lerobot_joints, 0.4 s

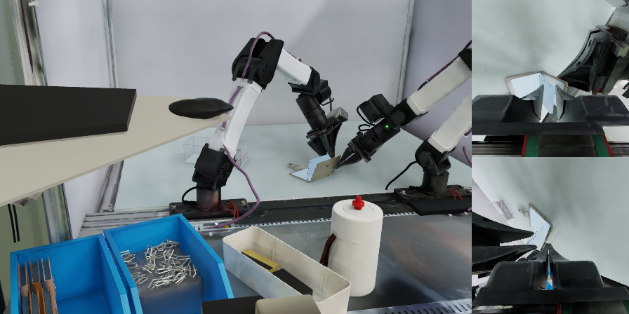R joints 36 61 15 -1 -10 80, 175 -102 44, 44 53 -72, -48 -54 -69, 0. L joints -50 124 97 -50 30 -2, 208 -80 64, -26 -48 -84, -72 -48 50, 23. Camera -1033 393 534, 93 -14 -35, -15 -99 0
{"right_j1.pos": 35.6, "right_j2.pos": 60.9, "right_j3.pos": 14.7, "right_j4.pos": -1.0, "right_j5.pos": -10.4, "right_j6.pos": 80.4, "right_grip.pos": 0, "left_j1.pos": -50.3, "left_j2.pos": 124.1, "left_j3.pos": 96.7, "left_j4.pos": -49.6, "left_j5.pos": 30.5, "left_j6.pos": -1.6, "left_grip.pos": 28}

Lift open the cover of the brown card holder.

{"right_j1.pos": 35.6, "right_j2.pos": 60.9, "right_j3.pos": 14.7, "right_j4.pos": -1.0, "right_j5.pos": -10.4, "right_j6.pos": 80.4, "right_grip.pos": 0, "left_j1.pos": -50.1, "left_j2.pos": 123.6, "left_j3.pos": 96.7, "left_j4.pos": -49.5, "left_j5.pos": 30.3, "left_j6.pos": -2.1, "left_grip.pos": 27}
